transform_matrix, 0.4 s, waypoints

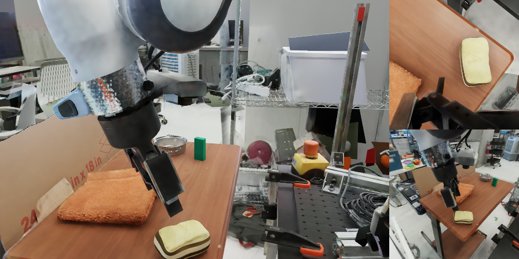R 503 269 102, -26 -21 -94, -66 75 2, 88. Camera 336 707 363, 25 -92 -30, -97 -26 0
matrix: -0.700 -0.664 -0.262 0.503 -0.630 0.747 -0.211 0.269 0.336 0.018 -0.942 0.102; gripper: 0.088

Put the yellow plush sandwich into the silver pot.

matrix: -0.622 -0.750 -0.226 0.486 -0.705 0.662 -0.256 0.264 0.342 0.000 -0.940 0.024
